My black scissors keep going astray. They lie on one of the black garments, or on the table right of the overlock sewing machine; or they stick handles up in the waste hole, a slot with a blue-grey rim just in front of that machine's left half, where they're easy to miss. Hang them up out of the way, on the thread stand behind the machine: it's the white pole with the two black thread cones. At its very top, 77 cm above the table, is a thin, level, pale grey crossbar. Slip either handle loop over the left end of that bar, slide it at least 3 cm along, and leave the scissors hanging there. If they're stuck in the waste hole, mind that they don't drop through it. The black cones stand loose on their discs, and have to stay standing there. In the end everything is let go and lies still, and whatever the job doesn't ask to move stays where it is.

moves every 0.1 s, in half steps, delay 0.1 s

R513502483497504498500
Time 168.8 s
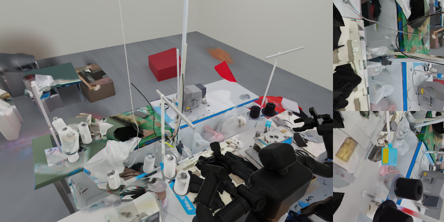C537 R741770558431559542550498586095e778783469 L562770481470559575592499539095e542758367

R524504466493506492500
R539506446491510488500
R546508434490512487500e516464424
R558510421488516483500e516454404
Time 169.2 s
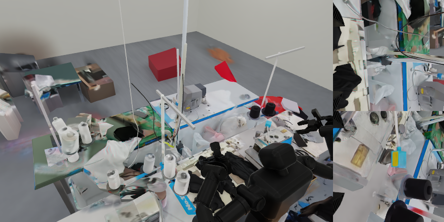C537 R747771548437565542555500583095e779781460 L562770481470559575592499539095e542758367

R568510408484516478500
R565510409483516479500
R562510416485516481500
R553508427488514483500e487450412
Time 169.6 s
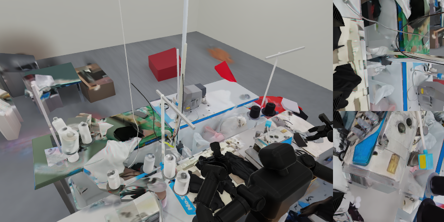C537 R761773530452578540565501576095e780773442 L562770481470559575592499539095e542758367

R543506437488512486500
R533504454490508490500
R524504466493506492500
R512502481e489474469
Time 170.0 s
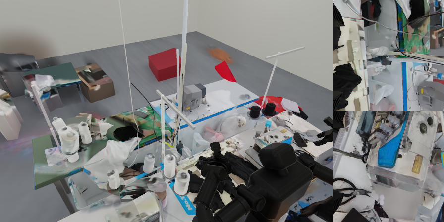C537 R768774520460583538570500572095e778766430 L562770481470559575592499539095e542758367

R503500492e495480481
hold
hold
hold
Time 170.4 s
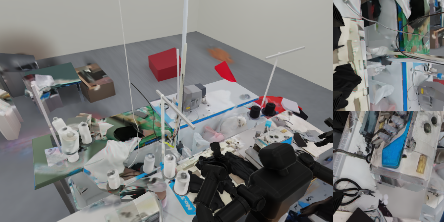C537 R768774519461584538570500571095e777764428 L562770481470559575592499539095e542758367

hold
R510518510498500496482
R519538522493500492482
R524562534489500489485
R531574539488502486493e509458515
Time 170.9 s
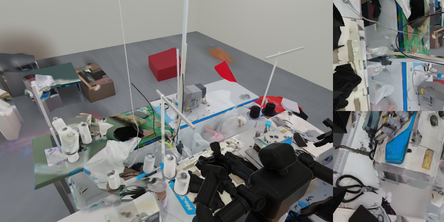C537 R772781523466587535571499571078e778761430 L562770481470559575592499539095e542758367

R536592545482502484500e512448527
R545604547476502479500
R543614553474498478500
R544616551473498476500
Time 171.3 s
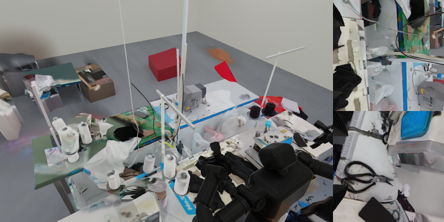C537 R781800534480595524571497570077e781755440 L562770481470559575592499539095e542758367

R543612549473498479500
R543604543477500484500
R538588536481498485500
R531574529482498484500
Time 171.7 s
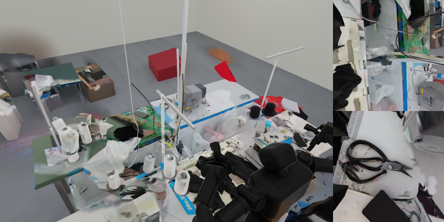C537 R790821544493599508570499572077e784752456 L562770481470559575592499539095e542758367

R521556521485496486500
R516542515487496490500
R510522507494498495500
R502508501
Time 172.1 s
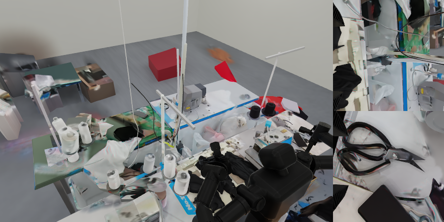C537 R793829547500600500568500573077e783752466 L562770481470559575592499539095e542758367

hold
hold
R498516499
R496532499
R491546498
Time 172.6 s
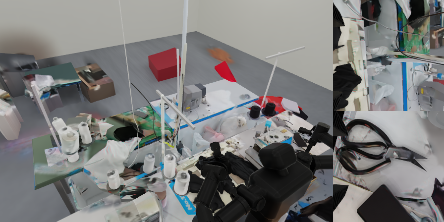C537 R793832547501600500568499573077e783753467 L562770481470559575592499539095e542758367

R491550498
R494546498
R496540502
R496532502
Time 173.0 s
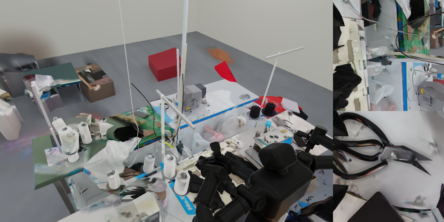C537 R792841547501600500568499573077e783756468 L562770481470559575592499539095e542758367

R497526500
R497514500
R503506500
R500500500
